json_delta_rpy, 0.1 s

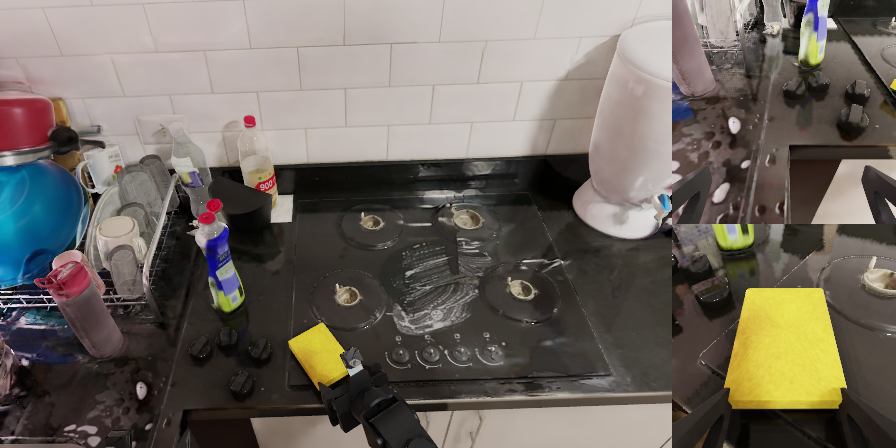R 447 35 22, 76 48 -44, 53 -85 0, 69. L 316 321 88, 94 1 -34, 1 -100 0, 99. Camera -18 25 854, 72 1 -69, -1 -100 -3

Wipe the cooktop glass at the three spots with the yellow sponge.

{"right": {"position": {"x": 0.1, "y": -0.5, "z": -0.1}, "grip": 0.63}}
